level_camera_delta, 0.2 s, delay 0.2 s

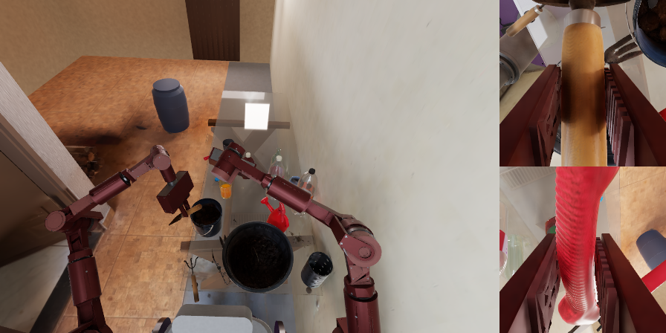R -58 688 622, -12 85 51, -94 -27 23, 16. L -240 839 515, 22 95 -23, 28 16 95, 20. Camera 1160, 2 73 68, 100 -3 0

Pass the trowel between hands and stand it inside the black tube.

R511606567496533506485 L500500500500500500488
